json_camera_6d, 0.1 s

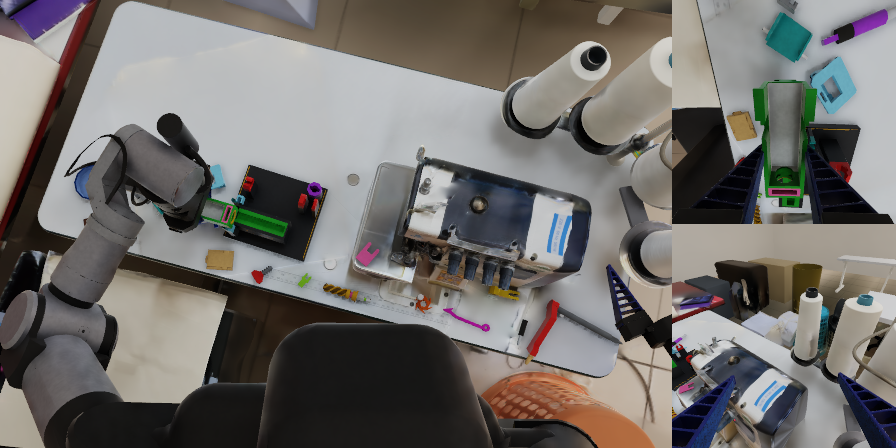R 416 43 775, -36 -83 43, 93 -37 5, 103. L -245 -30 1071, -2 17 98, 29 -94 17, 40. Camera 1159, 0 -18 -98
{"right": {"position": [0.416, 0.043, 0.775], "rotation": [-0.122, -0.413, -0.902, 0.926, -0.375, 0.047], "gripper": 0.103}, "left": {"position": [-0.245, -0.030, 1.071], "rotation": [-0.958, -0.287, 0.027, 0.287, -0.942, 0.172], "gripper": 0.040}}

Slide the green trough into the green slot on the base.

{"right": {"position": [0.416, 0.043, 0.775], "rotation": [-0.122, -0.413, -0.902, 0.926, -0.375, 0.047], "gripper": 0.103}, "left": {"position": [-0.236, -0.033, 1.071], "rotation": [-0.956, -0.292, 0.026, 0.292, -0.941, 0.169], "gripper": 0.000}}
